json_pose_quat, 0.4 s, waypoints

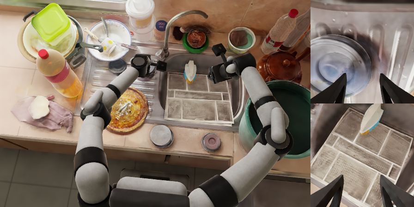R 518 -222 173, 23 29 -93, 45 -88 -16, 49. L 582 91 16, 7 1 -100, -100 2 -7, 45. Camera 3 -10 1225, 33 2 -94, 8 -100 0
{"right": {"position": [0.518, -0.222, 0.173], "rotation": [0.117, -0.958, -0.220, -0.145], "gripper": 0.049}, "left": {"position": [0.582, 0.091, 0.016], "rotation": [0.025, -0.700, 0.713, -0.021], "gripper": 0.045}}

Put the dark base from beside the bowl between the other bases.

{"right": {"position": [0.518, -0.222, 0.174], "rotation": [0.117, -0.958, -0.219, -0.145], "gripper": 0.050}, "left": {"position": [0.584, 0.090, 0.005], "rotation": [0.026, -0.700, 0.713, -0.029], "gripper": 0.037}}
